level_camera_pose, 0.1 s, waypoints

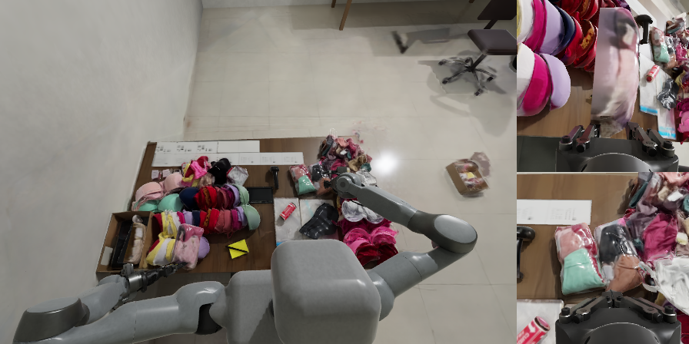R 357 1104 508, -1 91 42, 100 0 4, 0. L -349 1073 103, 65 64 40, 70 -72 1, 35. Camera 1326, -1 88 47, 100 1 0
R589776377499591542600500504000 L413768276565564540570428501035

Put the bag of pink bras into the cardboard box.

R589776377499591541600500503000 L381765278545579542587450502018
